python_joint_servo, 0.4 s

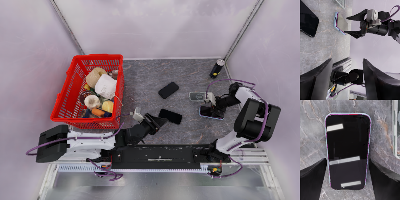R joints -23 95 59 -58 -29 -102, 267 -356 45, 12 47 -88, 98 -19 3, 69. L joints -76 67 23 28 -33 -87, 147 -31 166, 72 -65 -25, 5 -30 95, 48. Camera -109 17 851, 49 3 -87, 1 -100 -3
right.servo_j([-0.398, 1.665, 1.024, -1.008, -0.497, -1.788])
right.gripper.move(0.069)
left.servo_j([-1.330, 1.173, 0.399, 0.486, -0.570, -1.526])
left.gripper.move(0.048)

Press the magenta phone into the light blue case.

right.servo_j([-0.401, 1.709, 1.037, -1.009, -0.501, -1.792])
right.gripper.move(0.040)
